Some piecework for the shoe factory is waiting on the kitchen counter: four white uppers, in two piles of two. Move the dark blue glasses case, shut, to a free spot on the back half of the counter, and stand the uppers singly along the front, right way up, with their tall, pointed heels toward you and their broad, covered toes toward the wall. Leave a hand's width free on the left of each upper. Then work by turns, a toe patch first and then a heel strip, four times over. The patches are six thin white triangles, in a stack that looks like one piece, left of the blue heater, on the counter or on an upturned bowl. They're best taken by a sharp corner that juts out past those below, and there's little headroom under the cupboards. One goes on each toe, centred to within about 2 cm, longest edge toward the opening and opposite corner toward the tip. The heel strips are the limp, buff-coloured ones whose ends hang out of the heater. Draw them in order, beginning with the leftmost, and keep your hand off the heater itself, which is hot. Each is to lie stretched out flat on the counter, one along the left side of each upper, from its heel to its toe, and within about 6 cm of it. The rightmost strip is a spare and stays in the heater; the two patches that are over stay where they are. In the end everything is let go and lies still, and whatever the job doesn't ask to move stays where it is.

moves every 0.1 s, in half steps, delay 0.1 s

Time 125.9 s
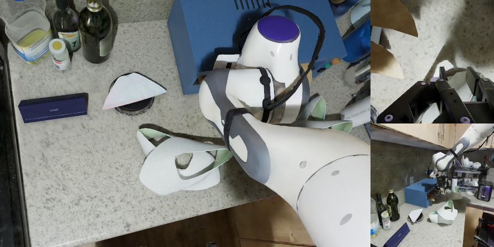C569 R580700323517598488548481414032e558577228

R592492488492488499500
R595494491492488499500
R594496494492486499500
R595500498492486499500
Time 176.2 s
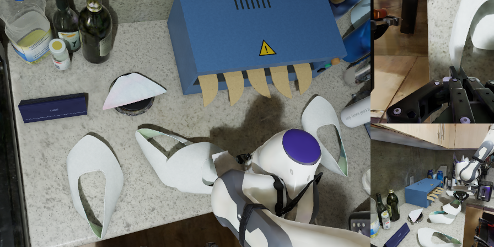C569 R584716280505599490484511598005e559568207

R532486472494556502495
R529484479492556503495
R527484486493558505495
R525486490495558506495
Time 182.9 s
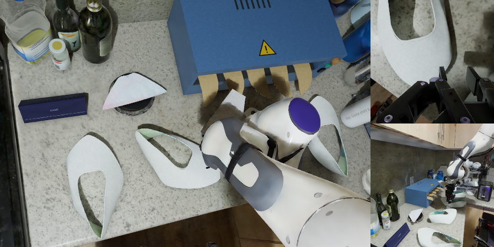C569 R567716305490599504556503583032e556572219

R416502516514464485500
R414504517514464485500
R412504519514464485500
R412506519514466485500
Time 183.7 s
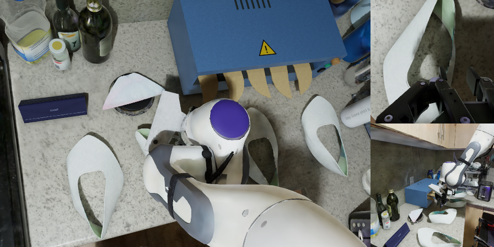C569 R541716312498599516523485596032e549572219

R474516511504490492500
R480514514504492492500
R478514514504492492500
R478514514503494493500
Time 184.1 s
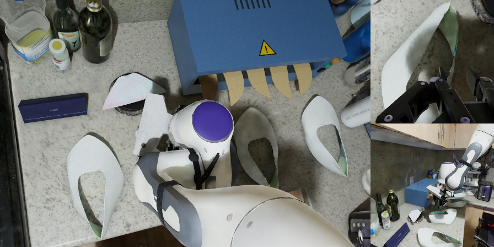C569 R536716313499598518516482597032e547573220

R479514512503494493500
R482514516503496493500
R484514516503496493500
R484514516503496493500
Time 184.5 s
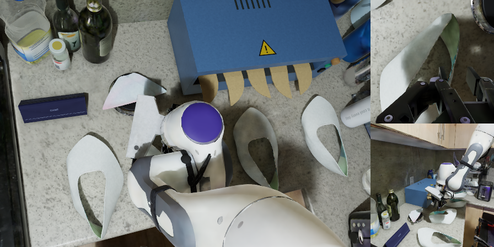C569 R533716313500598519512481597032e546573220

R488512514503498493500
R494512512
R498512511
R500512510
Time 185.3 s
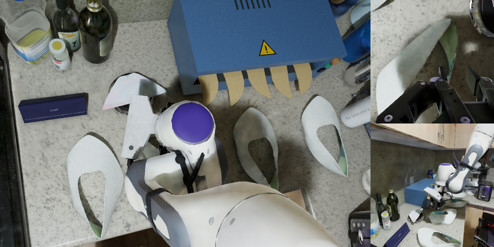C569 R532717314502598520511480597032e545574222

R498504504
hold
hold
hold
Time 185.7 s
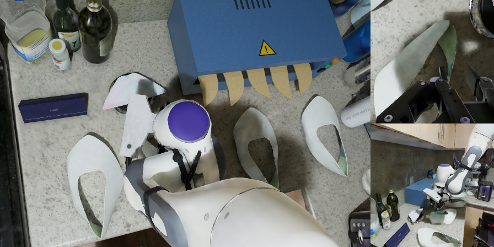C569 R531718315503598520511480597032e544575223

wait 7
R501524502
R501550509498498501500
R501568512
R502580516
R503564518
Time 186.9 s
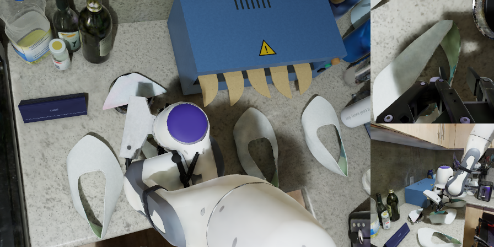C569 R532724315503598520511480597032e543577227

R500544517
R499524516501498502468
R497512512501498502468
R497508510501498502471
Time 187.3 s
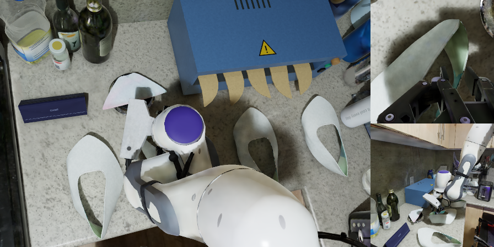C569 R532728316503598520510480597019e542580231

R499506508500500503481
R499508506498500501491
R501508504498500501495
R500508503498498501495
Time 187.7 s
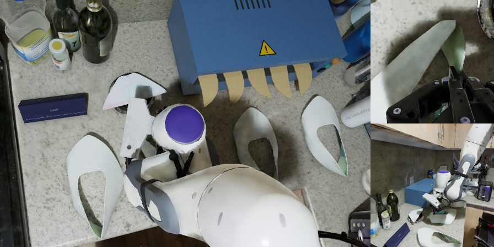C569 R532728317502598520511479597005e542580231

R500508503498498501495
R500506503
R498506501
R500506500
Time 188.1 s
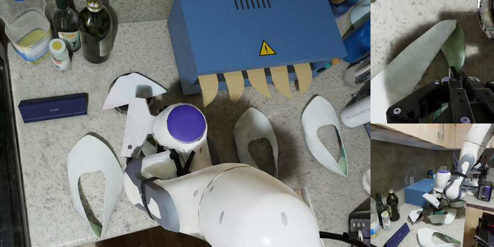C569 R532728317502598520510480597005e542580232

R500506500
R500486500
R500464500
R500444500
R501426494
R502412489
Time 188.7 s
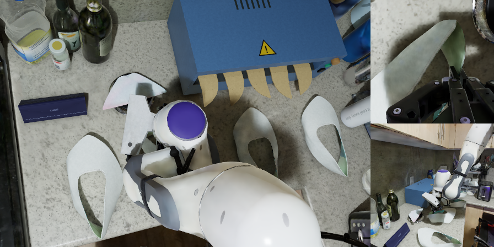C569 R532726319502598521510479597005e543579230

R502404482
R502422479
R503444476
R501466474
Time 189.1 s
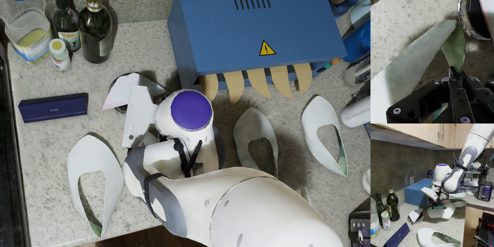C569 R532716321502598521510479597005e544575225

R502480472
R502484472
R501484474
R500484483
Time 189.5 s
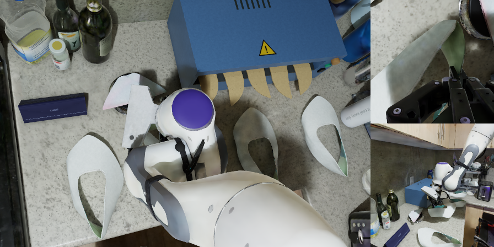C569 R532715319502598520510480598005e545574223

R499488488
R498494494
hold
R500504503
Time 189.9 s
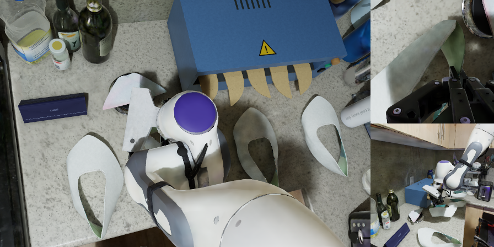C569 R532713317502598520510480598005e545573220

R501504504
R502504506
R502504506
R502504506
R502504506
R500504507
R499504506
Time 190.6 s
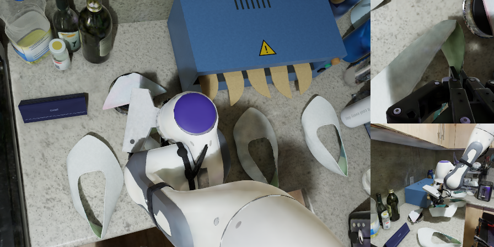C569 R532713316502598520510480598005e545573220

R499504506
R497504507
R499502506
R499500506
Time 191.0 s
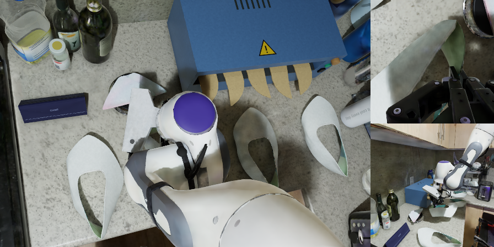C569 R532713317502598519510480598005e545573220

hold
hold
hold
hold
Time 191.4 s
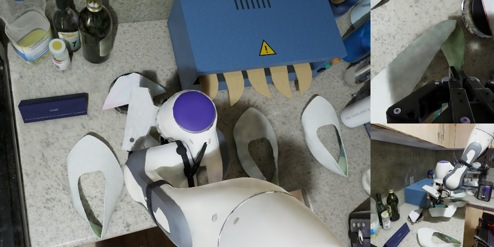C569 R532713317502598520510480598005e545573221

hold
R493500490500486500495
R487498482500470500495
R480498472500454500495
R480496465501446502495
R484494460503442500495
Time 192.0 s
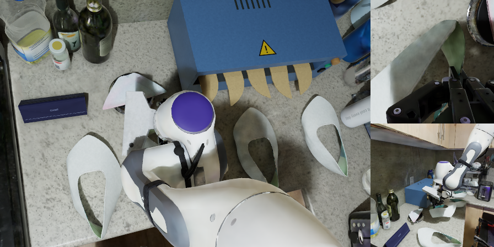C569 R529714316499598519494481598005e545573221

R491490457503442500495
R493486453503442500495
R495484452506440501495
R497484451506440501495
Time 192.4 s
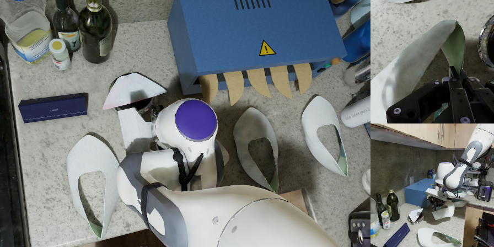C569 R526715311493598517468482593005e546572219

R500484448506440501495
R504486448504440499495
R507486448504440499495
R510486446504440499495
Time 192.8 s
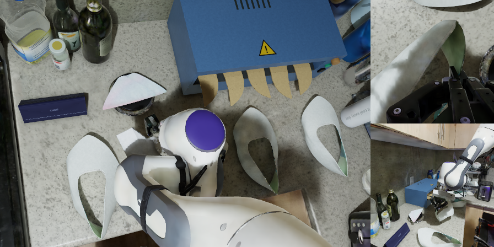C569 R525715305487598515444480581005e548571216

R512486445504440499495
R515486442503440498495
R517484441502440499495
R520484442502440499495
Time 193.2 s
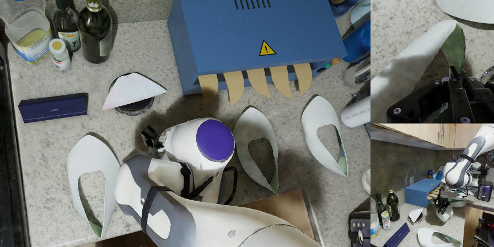C569 R525715300483598512424479562005e548569213

R521484443502440499495
R524484444502442499495
R525486443502442499495
R529486445502442499495
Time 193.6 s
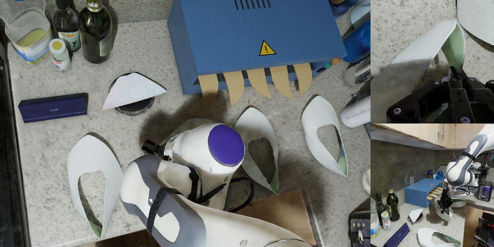C569 R527715293480598507410479539005e549568209

R532486445503440500495
R534486448503440500495
R537486449503440500495
R541488451503442500495
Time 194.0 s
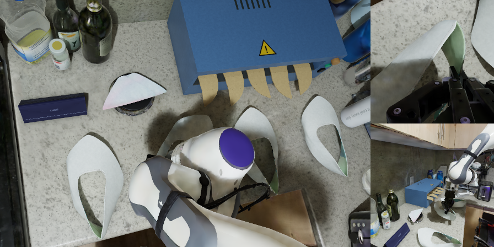C569 R530714287479598501403479512005e550567206

R545488453502442499495
R547488456502442499495
R550488457503440498495
R554492459503438498495
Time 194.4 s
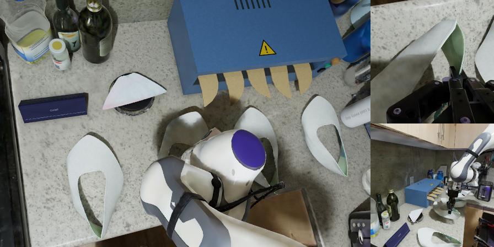C569 R534714283478597495404477486005e551567204

R557496459502438496495
R558510461502440496495
R558524464502442496495
R546538472500456497495
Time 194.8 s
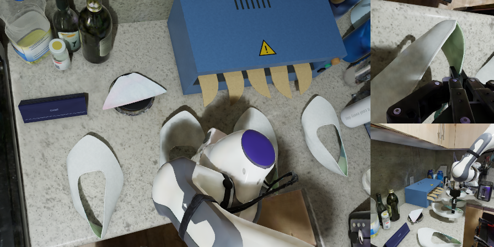C569 R540715279479597491411477461005e552567204

R534546478500470497495
R525546487500482497495
R521544495502486496495
R519536499502490496495
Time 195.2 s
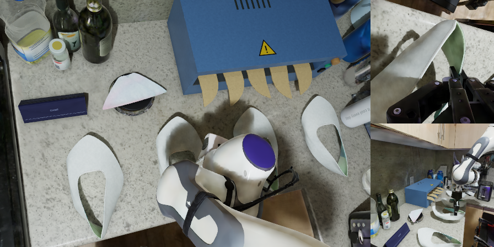C569 R542721276480597487415477453005e552568208

R518526502503492498495
R515522504505492497495
R515520507505492497495
R515520507505494497495
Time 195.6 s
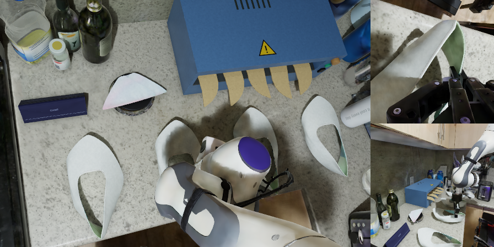C569 R542725275481597487415477452005e553569212

R512522506503494498495
R512518506504494499495
R510512507504492499495
R510506507504494499495
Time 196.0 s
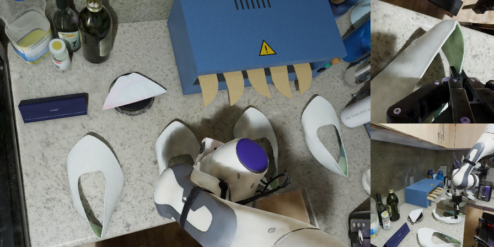C569 R543727275482597487415477452005e553570214

R509502509504494499495
R509502509504494499495
R509502506504494499495
R508502504
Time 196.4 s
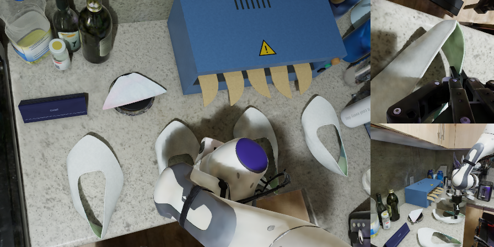C569 R543727276482598487416478450005e553570215

R507502503
hold
hold
hold
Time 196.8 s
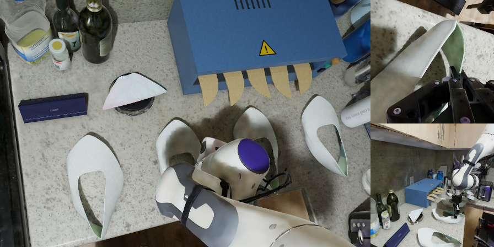C569 R544727276482598488417478449005e553570215

hold
hold
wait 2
R502500499500500500527
R502500499500500500527
